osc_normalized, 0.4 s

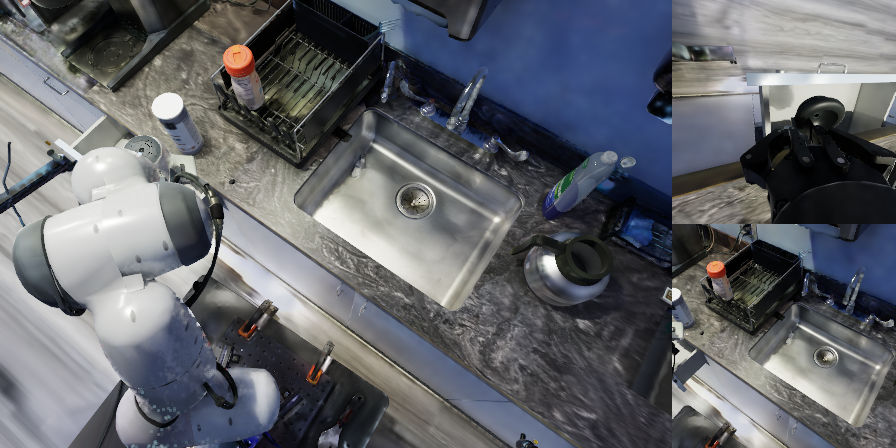R 330 478 195, 6 29 -96, 5 96 29, 21. Camera 146 -168 1240, 30 19 -93, 52 -85 0

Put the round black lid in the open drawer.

[0.003, 0.169, -0.381, -0.156, 0.009, -0.146, 1.00]
